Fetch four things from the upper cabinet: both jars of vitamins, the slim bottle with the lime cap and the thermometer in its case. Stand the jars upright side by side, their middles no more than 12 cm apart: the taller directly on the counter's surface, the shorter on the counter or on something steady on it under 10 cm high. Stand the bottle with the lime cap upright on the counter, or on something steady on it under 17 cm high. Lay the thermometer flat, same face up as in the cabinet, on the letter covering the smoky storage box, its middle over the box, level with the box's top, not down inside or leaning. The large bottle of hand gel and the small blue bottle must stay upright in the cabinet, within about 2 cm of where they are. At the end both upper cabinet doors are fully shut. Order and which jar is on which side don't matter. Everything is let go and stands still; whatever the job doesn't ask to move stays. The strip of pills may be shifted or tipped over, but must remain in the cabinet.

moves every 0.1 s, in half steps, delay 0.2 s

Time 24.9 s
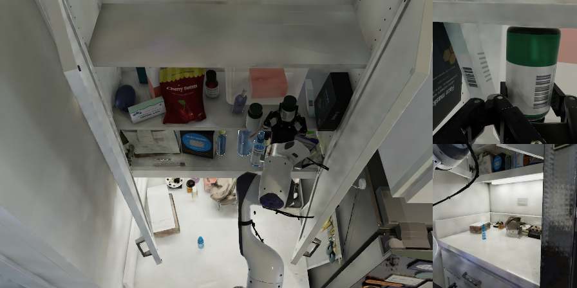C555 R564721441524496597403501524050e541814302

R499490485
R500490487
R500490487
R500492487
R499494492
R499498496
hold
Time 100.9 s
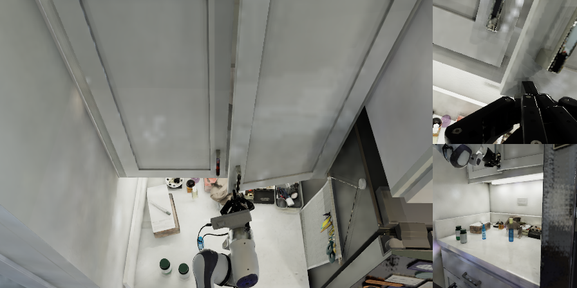C555 R522801406492519598595471513000e523812234

R500480551
R500480530
R500482517
R500486513
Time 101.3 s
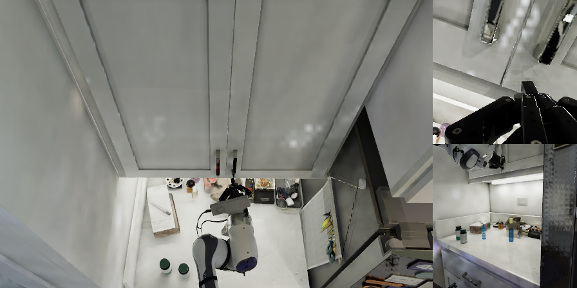C555 R521801415490519598595472515000e525808244

R502488512
R502492512
R502496512
R503498508
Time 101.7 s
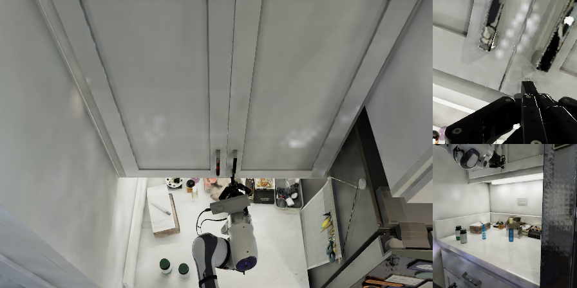C555 R521799415491517598595472514000e525808245

R502500506
hold
hold
hold
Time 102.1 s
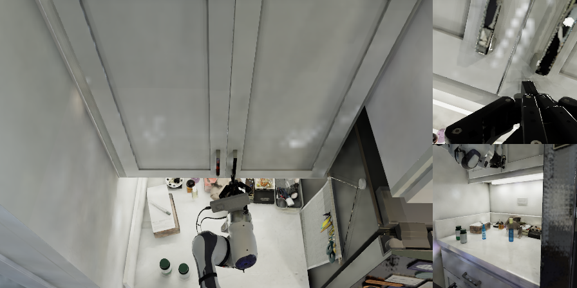C555 R521799417491517598595472513000e525808246

hold
R500500500
R501500504
R500500506
R500500511
R500500513
R499500515
R502500516
R500500517
R501500519
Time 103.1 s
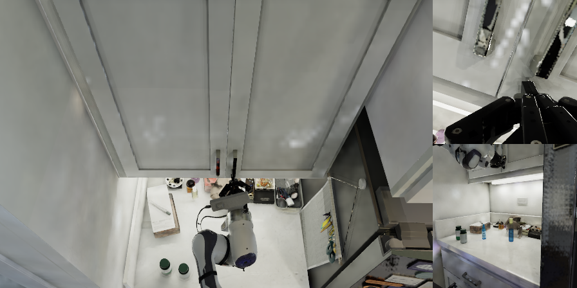C555 R521799418491517598595471513000e525808247

R500500500
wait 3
R502496470
R505490438
R509484392501500502540
R512484355499500503540
R512494353495500504540
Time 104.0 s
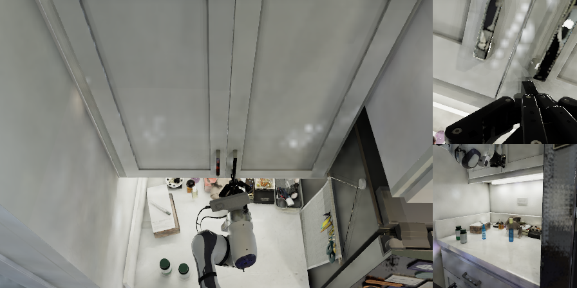C555 R521796415492515599595470512004e524809243

R511502362494500507540
R511516402494500507540
R510524441494500507540
R510530471492500507540
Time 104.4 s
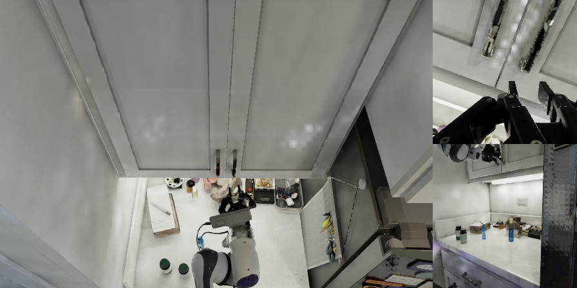C555 R522791397492514599594469512040e520815230

R510528486492500507540
R509524490492498507532
R507518491494498507523
R505512490496498506514
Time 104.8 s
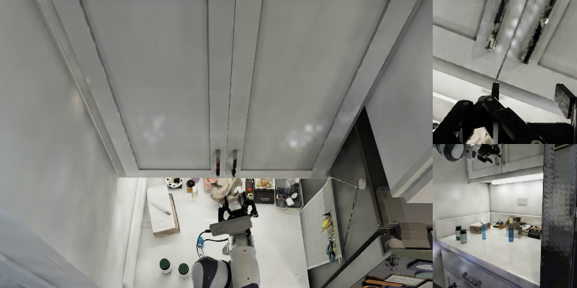C555 R522793395492515599594469512075e519818225

R500508489498500505505
R497504491
R496502495
R496500500
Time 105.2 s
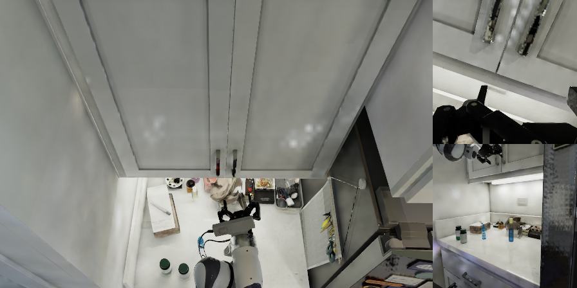C555 R524795394492517598595472513089e519818224

hold
R497500503
R497500503
R497500503
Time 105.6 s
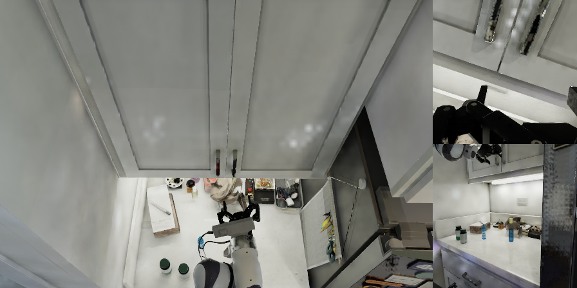C555 R523795393492517598595472513089e519818224

R497500503
R497500503
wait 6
R501496502
R501496502
R501496502
R501496502
R501496502
R501496502
R501496502
hold
hold
hold
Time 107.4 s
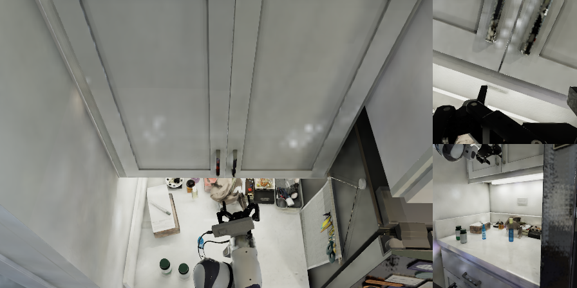C555 R523795393492517598595472513089e519818224

hold
hold
hold
hold
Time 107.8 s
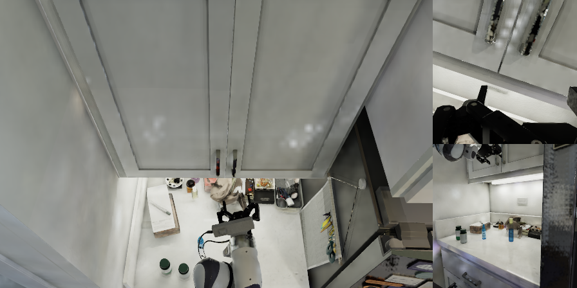C555 R523795394492517598595472513089e519818224

done
